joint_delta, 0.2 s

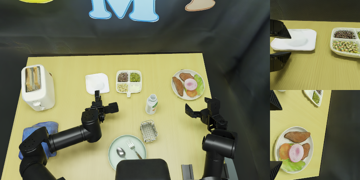R joints 4 -14 -20 -139 11 73 49, 484 -329 144, 78 24 -57, 29 -96 -1, 108. L joints -59 47 -86 -113 3 73 1, 584 211 42, 82 11 -56, -55 -8 -83, 32. Camera 47 22 1205, 43 -3 -90, -4 -100 1

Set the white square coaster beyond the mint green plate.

L511489499539500471507493
